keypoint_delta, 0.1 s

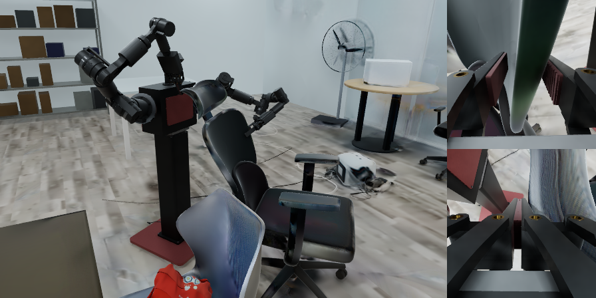R -211 304 1669, 20 87 46, 91 0 -41, 0. L 125 590 1859, -71 41 -57, -46 33 82, 37. Camera 1393, 0 34 94, 100 0 0

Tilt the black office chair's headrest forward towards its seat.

R508500497501500500501500500 L500500500504497493496503507
